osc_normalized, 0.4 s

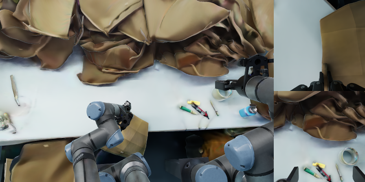R 373 -285 402, 44 -1 -90, 2 -100 2, 88. L 338 107 56, 11 -43 -89, -73 58 -37, 9. Camera 140 108 1096, 29 -5 -95, -6 -100 3

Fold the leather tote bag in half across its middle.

[0.000, 0.000, 0.000, 0.000, 0.000, 0.000, -1.00, 0.110, -0.074, 0.062, 0.021, 0.021, 0.001, 0.99]
